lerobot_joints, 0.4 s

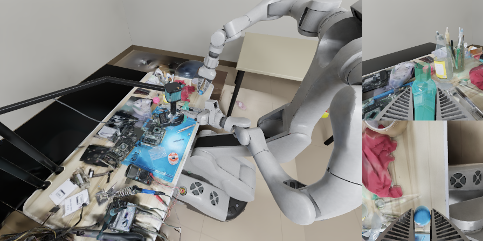R joints 2 -74 -105 -131 -159 56 -45, 448 -244 113, 17 11 -98, -98 9 -16, 27. L joints 91 35 52 -123 -16 20 36, 484 -43 117, 90 -34 -28, -40 -90 -19, 35. Camera 288 576 748, 23 -63 -74, -94 -34 0
{"right_j1.pos": 2.5, "right_j2.pos": -74.5, "right_j3.pos": -104.7, "right_j4.pos": -131.2, "right_j5.pos": -158.6, "right_j6.pos": 55.6, "right_j7.pos": -45.3, "right_grip.pos": 23, "left_j1.pos": 91.2, "left_j2.pos": 35.3, "left_j3.pos": 51.9, "left_j4.pos": -122.7, "left_j5.pos": -15.8, "left_j6.pos": 19.7, "left_j7.pos": 36.4, "left_grip.pos": 29}

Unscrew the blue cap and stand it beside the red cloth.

{"right_j1.pos": 7.1, "right_j2.pos": -66.3, "right_j3.pos": -113.1, "right_j4.pos": -114.5, "right_j5.pos": -157.8, "right_j6.pos": 51.7, "right_j7.pos": -51.2, "right_grip.pos": 14, "left_j1.pos": 92.9, "left_j2.pos": 36.3, "left_j3.pos": 46.2, "left_j4.pos": -126.0, "left_j5.pos": -24.2, "left_j6.pos": 21.9, "left_j7.pos": 32.7, "left_grip.pos": 20}
